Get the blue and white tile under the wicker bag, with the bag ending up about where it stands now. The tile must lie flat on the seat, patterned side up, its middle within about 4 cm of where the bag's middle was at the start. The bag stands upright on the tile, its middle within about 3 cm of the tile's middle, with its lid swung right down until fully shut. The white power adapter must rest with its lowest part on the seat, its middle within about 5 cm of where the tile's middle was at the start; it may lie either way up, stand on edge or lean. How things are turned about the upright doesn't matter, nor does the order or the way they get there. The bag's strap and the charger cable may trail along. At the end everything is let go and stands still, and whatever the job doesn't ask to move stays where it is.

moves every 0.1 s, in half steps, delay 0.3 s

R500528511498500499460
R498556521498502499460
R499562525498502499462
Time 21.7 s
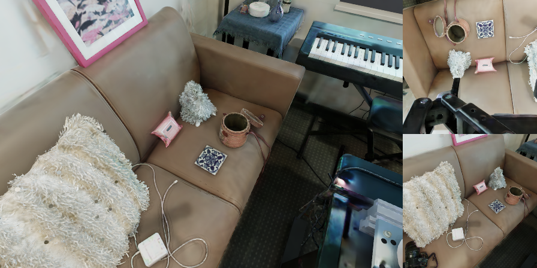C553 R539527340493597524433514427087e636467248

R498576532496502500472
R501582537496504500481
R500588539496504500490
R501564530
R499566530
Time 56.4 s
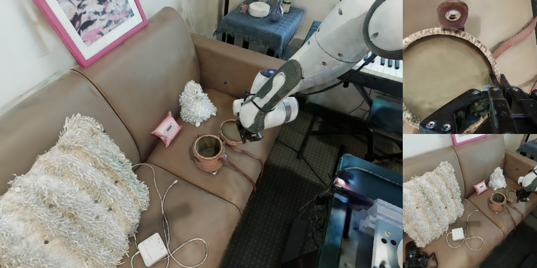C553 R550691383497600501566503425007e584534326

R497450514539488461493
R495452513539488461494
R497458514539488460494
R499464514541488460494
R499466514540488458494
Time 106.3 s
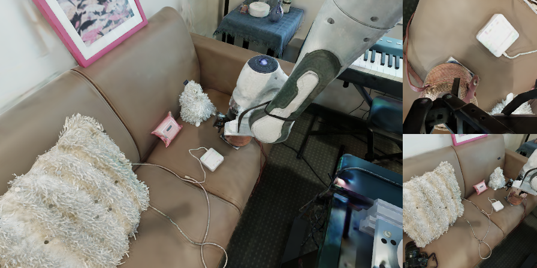C553 R533660373487598516401488495088e585507317

R532446500511474504500
R518464498507484503500
R503476497504492501500
R494482498503496503500
R494486500
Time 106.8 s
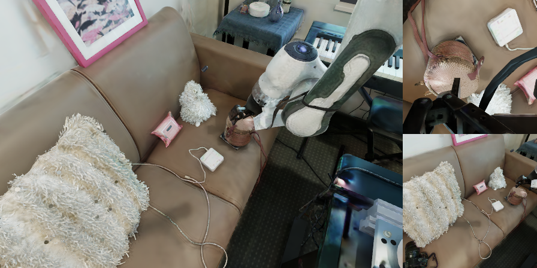C553 R542650375481596521404487474088e594499316

R496486500
R499488502
R501490503
R503494503
R503496503
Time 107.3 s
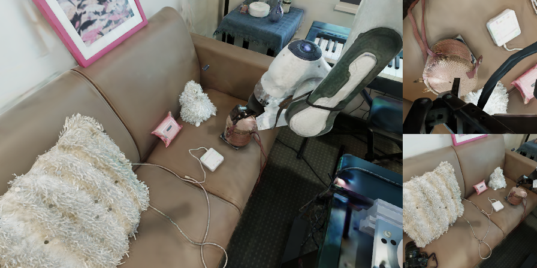C553 R541649374480596521405486471088e595498315

hold
hold
hold
hold
hold
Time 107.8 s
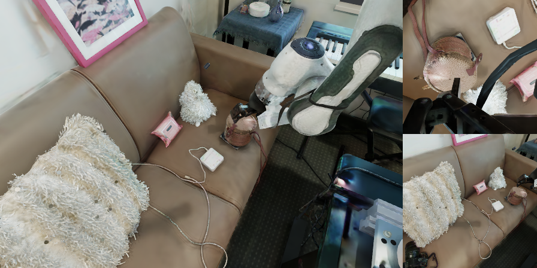C553 R542647374480595522405486471088e595497315

hold
hold
hold
hold
hold
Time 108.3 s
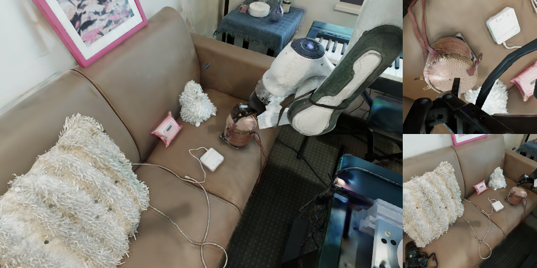C553 R542647374480595522405486472088e595497315

hold
hold
hold
hold
hold
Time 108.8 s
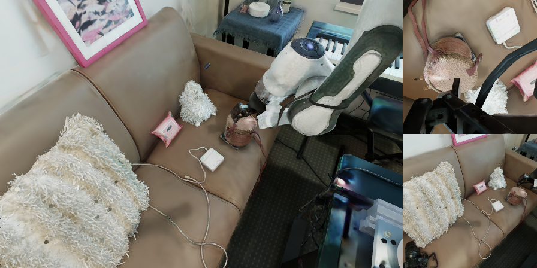C553 R542647374480595522405486472088e595497315

hold
hold
hold
hold
hold
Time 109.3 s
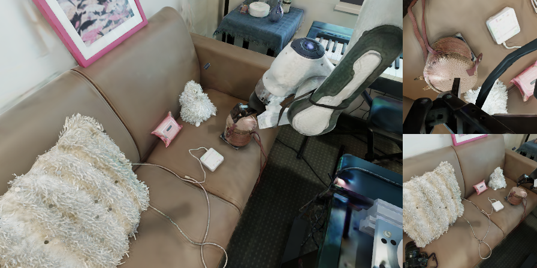C553 R542647374480595522405486472088e595497315

done
